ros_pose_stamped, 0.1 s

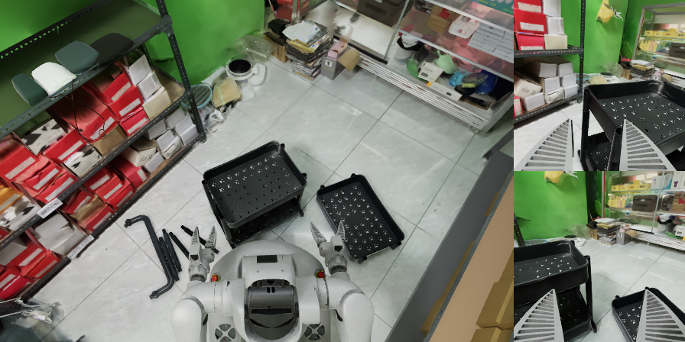R 338 -267 529, 93 -1 -38, -2 -100 0, 119. L 337 269 518, 94 -1 -33, 1 -100 7, 68. Camera -138 21 1786, 52 1 -85, -3 -100 -3
right_pose: {position: {x: 0.3376, y: -0.2666, z: 0.5285}, orientation: {x: 0.830, y: -0.008, z: 0.558, w: 0.002}}
right_gripper: {position: 0.1189}
left_pose: {position: {x: 0.3366, y: 0.2694, z: 0.5183}, orientation: {x: 0.814, y: 0.027, z: 0.579, w: 0.026}}
left_gripper: {position: 0.0676}

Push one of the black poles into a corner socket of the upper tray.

right_gripper: {position: 0.1195}
left_pose: {position: {x: 0.3372, y: 0.2919, z: 0.4692}, orientation: {x: 0.802, y: 0.088, z: 0.584, w: 0.084}}
left_gripper: {position: 0.0449}
